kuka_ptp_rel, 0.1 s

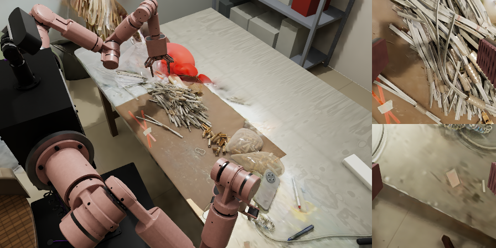R joints -72 54 121 -128 56 136 -15, 387 -441 143, 28 1 -96, 62 -77 17, 81. L joints -136 -92 103 -96 -26 131 -121, 456 309 147, 3 -8 -100, 97 -22 5, 70. Camera 44 -765 1057, 30 60 -74, 89 -45 0

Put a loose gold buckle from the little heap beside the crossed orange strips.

L: PTP_REL {A1 -0.29, A2 0.08, A3 -0.02, A4 0.04, A5 -0.05, A6 0.10, A7 0.01}
L: GRIP(81.4)
